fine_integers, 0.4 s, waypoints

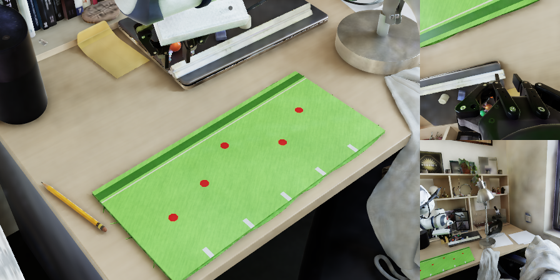R 642 386 69, 16 10 -98, -53 85 0, 34. Camera -151 173 701, 69 13 -71, 18 -98 -1
64228,38578,6915,-8125,28430,746,3443

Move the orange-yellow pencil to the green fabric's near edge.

46433,43645,7257,-12835,27759,241,2896
